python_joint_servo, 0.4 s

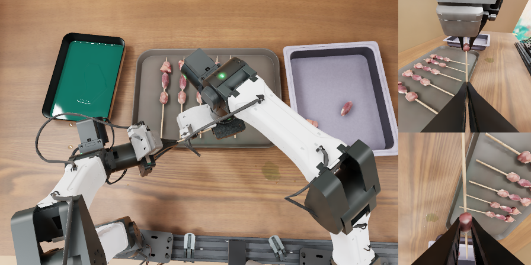R joints 47 123 110 -75 1 -69, 294 60 123, 4 3 -100, 90 44 5, 18. L joints 21 78 23 -17 70 72, 237 172 105, 43 -84 -32, -89 -46 1, 3. Camera 32 53 880, 29 7 -95, 11 -99 -4
right.servo_j([0.821, 2.143, 1.919, -1.305, 0.019, -1.210])
right.gripper.move(0.018)
left.servo_j([0.370, 1.370, 0.393, -0.296, 1.217, 1.253])
left.gripper.move(0.003)

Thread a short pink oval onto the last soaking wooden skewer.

right.servo_j([0.839, 2.178, 1.934, -1.301, -0.035, -1.211])
right.gripper.move(0.011)
left.servo_j([0.367, 1.368, 0.388, -0.293, 1.205, 1.248])
left.gripper.move(0.000)
